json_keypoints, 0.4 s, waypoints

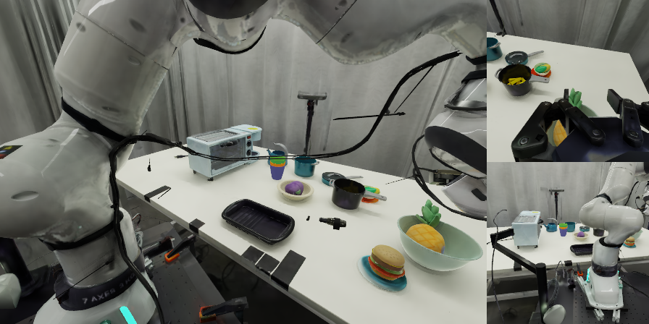R 703 -366 237, 82 30 -48, 38 -92 8, 64. Camera 28 -379 468, 58 73 -37, 78 -62 0
{"arm": {"points": [604.6, -402.2, 295.4, 687.1, -327.5, 233.9, 719.4, -405.2, 240.8]}}

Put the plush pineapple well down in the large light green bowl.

{"done": true}
